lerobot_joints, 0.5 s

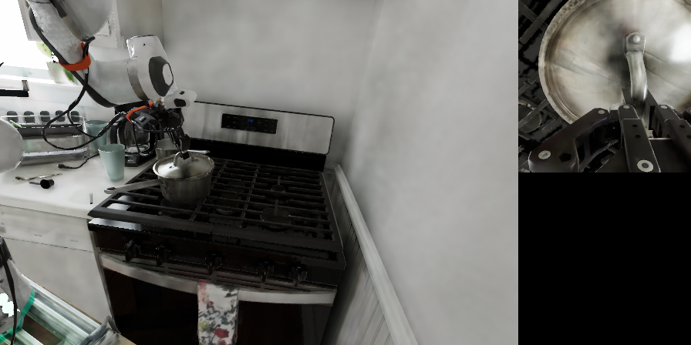R joints -117 31 106 -143 -56 139 56, 503 -95 212, 28 -10 -95, 44 90 3, 14. Camera -118 -605 525, 85 33 -42, 40 -91 9
{"j1.pos": -116.5, "j2.pos": 31.0, "j3.pos": 106.2, "j4.pos": -142.8, "j5.pos": -55.6, "j6.pos": 139.1, "j7.pos": 56.1, "grip.pos": 16}

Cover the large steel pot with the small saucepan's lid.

{"j1.pos": -107.7, "j2.pos": 29.9, "j3.pos": 99.4, "j4.pos": -137.6, "j5.pos": -49.3, "j6.pos": 133.7, "j7.pos": 50.8, "grip.pos": 0}
